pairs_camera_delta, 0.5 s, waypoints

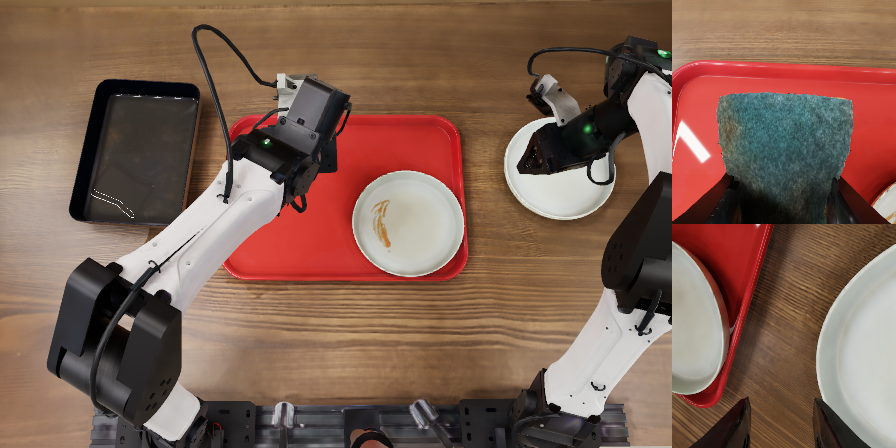R 301 -90 870, -43 31 85, 84 -20 50, 30. L -49 -125 837, -1 -30 95, 100 -6 -1, 40. Camera 907, -1 -31 -95

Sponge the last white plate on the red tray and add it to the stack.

R: position x=-122 y=-13 z=-20 rotation rx=+9.1 ry=-11.2 rz=-26.3 grip=+1 | L: position x=+0 y=+0 z=+0 rotation rx=+0.0 ry=+0.0 rz=-0.1 grip=-40
